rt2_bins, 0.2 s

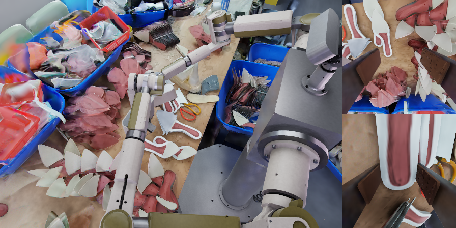R 511 -168 25, -20 -21 -96, -75 -59 29, 54. L 463 167 280, 0 0 -100, 5 100 0, 69. Camera 175 547 1073, 24 -53 -81, -91 -41 0

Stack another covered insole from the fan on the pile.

0 127 128 134 128 128 128 178 128 128 128 128 128 128 50
